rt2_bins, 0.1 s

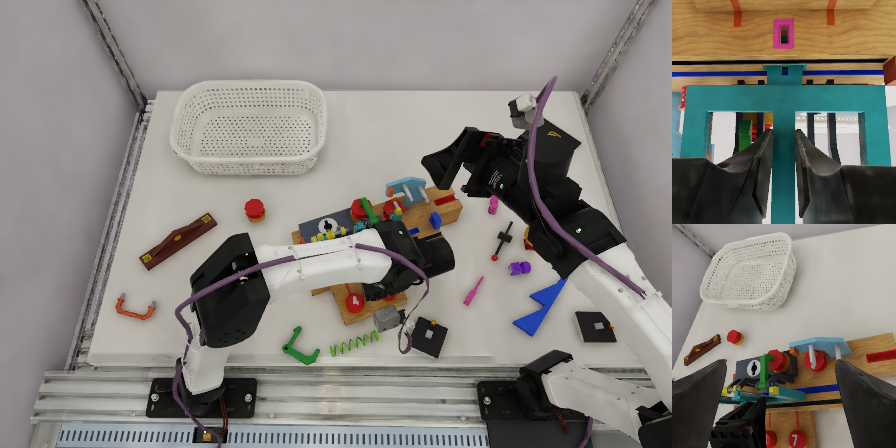R 314 -128 315, 86 44 -27, 29 -84 -47, 91. L 249 10 126, 47 19 -86, -36 93 1, 18. Camera -182 46 958, 50 1 -86, 1 -100 -1

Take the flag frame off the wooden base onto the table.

0 128 128 128 128 128 128 0 127 128 129 128 128 128 243
